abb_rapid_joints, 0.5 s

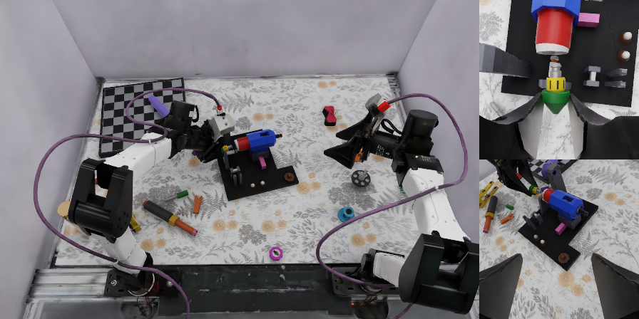R joints -12 68 46 -8 -69 -13, 303 -211 239, 50 84 -19, 81 -54 -25, 79. L joints -18 98 63 -17 36 39, 366 99 109, 31 -72 -63, -93 -35 -5, 29. Camera -181 24 963, 51 2 -86, 0 -100 -2
T_ROB_R: MoveAbsJ [-12.3,67.6,46.4,-8.5,-68.7,-12.7], vmax, fine, tool0;
T_ROB_R: g_MoveTo 78.8;
T_ROB_L: MoveAbsJ [-18.4,97.6,63.2,-16.5,35.6,39.1], vmax, fine, tool0;
T_ROB_L: g_MoveTo 29.4;

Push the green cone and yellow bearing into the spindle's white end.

T_ROB_R: MoveAbsJ [-35.4,74.0,50.9,-28.9,-83.6,-50.3], vmax, fine, tool0;
T_ROB_R: g_MoveTo 80.4;
T_ROB_L: MoveAbsJ [-19.3,99.9,63.9,-14.6,33.7,39.4], vmax, fine, tool0;
T_ROB_L: g_MoveTo 15.2;
